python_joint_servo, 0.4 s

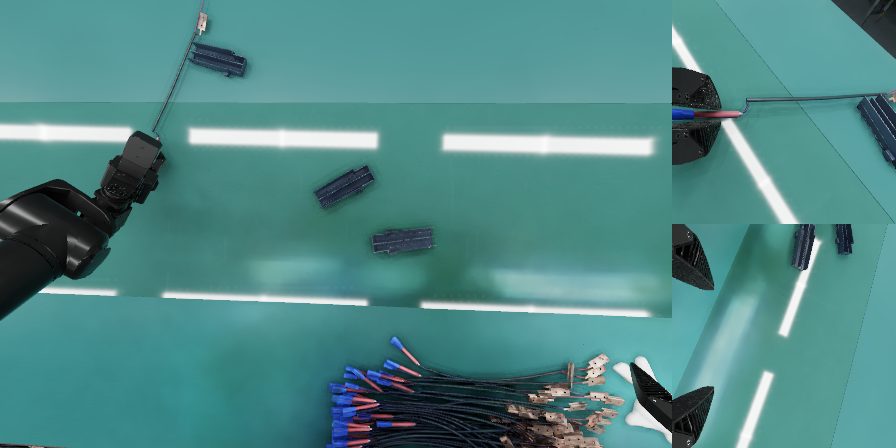R joints 26 -25 -45 -145 32 72 97, 273 -443 221, 53 23 -82, 38 -93 -1, 92. L joints 89 138 33 -66 91 7 17, 611 463 21, 64 19 -74, -39 -75 -53, 9. Camera 412 -5 725, 6 6 -100, 3 -100 -6
right.servo_j([0.452, -0.440, -0.790, -2.538, 0.557, 1.252, 1.699])
right.gripper.move(0.092)
left.servo_j([1.556, 2.400, 0.578, -1.151, 1.589, 0.126, 0.294])
left.gripper.move(0.009)

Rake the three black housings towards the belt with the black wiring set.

left.servo_j([1.505, 2.305, 0.495, -1.256, 1.423, 0.020, 0.253])
left.gripper.move(0.000)
